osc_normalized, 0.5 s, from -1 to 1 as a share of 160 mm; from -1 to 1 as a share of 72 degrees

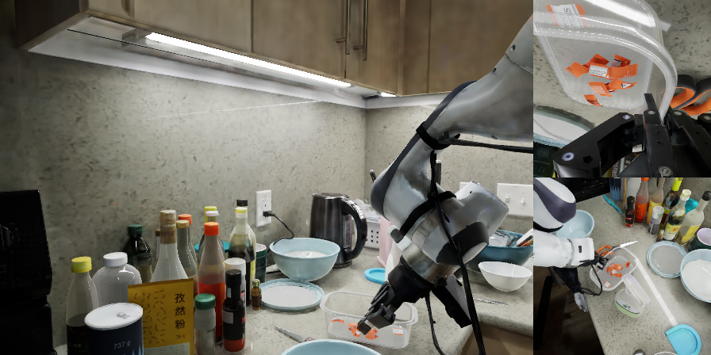R 706 -2 50, 49 31 -81, -66 75 -12, 7. Camera 180 486 409, 89 -45 -9, -45 -89 0

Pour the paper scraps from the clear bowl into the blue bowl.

[-0.020, 0.213, 0.479, 0.049, 0.122, -0.205, 1.00]
